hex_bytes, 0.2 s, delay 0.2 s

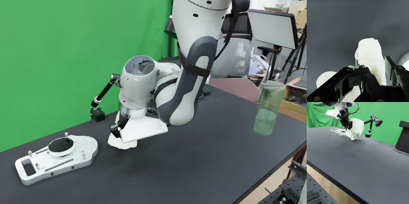R -89 501 711, -16 90 40, -93 0 -38, 27. Camera 596, 0 46 89, 100 0 0

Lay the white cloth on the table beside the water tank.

72D81A60F800800800FFF
